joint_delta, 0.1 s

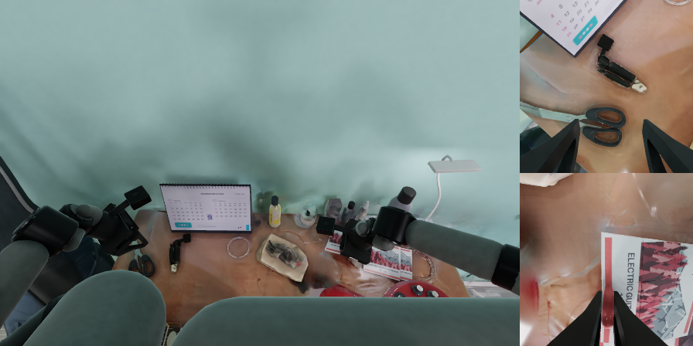R joints -13 52 -50 -113 -6 53 -33, 399 -172 53, 13 14 -98, 93 -36 7, 9. L joints 39 65 38 -131 10 41 -62, 388 361 152, 28 -32 -91, -74 -67 0, 51. Torso joints 617. Base. Camera 63 61 714, 69 0 -72, 0 -100 0

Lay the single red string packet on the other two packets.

R496501500500500500500491 L500500500500500500500501 B500500500
